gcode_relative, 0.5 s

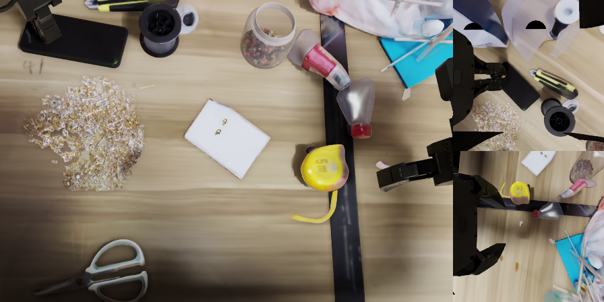R 292 -420 71, -2 1 -100, 9 -100 -1, 100. L 551 154 25, 1 0 -100, -82 -57 0, 8. Camera 155 -5 861, 23 -15 -96, -3 -99 14

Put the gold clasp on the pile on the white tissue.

T2 G91 G1 X-17.5 Y-23.9 Z30.8 A-0.1 B0.1 C2.5 S3.8
